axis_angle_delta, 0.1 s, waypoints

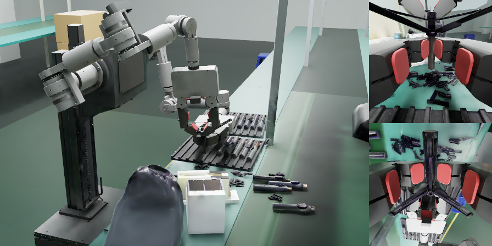R 436 -90 195, 6 14 -99, -98 -16 -8, 3. L 431 -24 139, 7 -100 0, -99 -7 -12, 19. Camera 935 -1681 852, -32 88 -34, 94 34 0

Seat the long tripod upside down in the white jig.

right position: 0.0 0.0 0.0; rotation: 0.76 -0.04 0.65 0.5; gripper: 0.0
left position: 0.0 -0.4 0.0; rotation: 0.56 0.81 -0.16 0.2; gripper: 0.0
